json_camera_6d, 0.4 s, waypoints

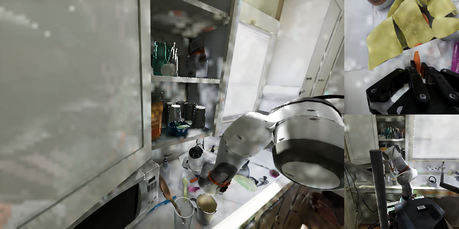R 179 427 810, 19 71 68, 35 60 -72, 15. Camera 827, 4 -96 -27
{"arm": {"position": [0.179, 0.427, 0.810], "rotation": [0.918, -0.374, 0.130, 0.346, 0.597, -0.724], "gripper": 0.015}}

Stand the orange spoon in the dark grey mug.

{"arm": {"position": [0.197, 0.297, 0.693], "rotation": [0.930, -0.361, -0.064, 0.273, 0.799, -0.535], "gripper": 0.000}}
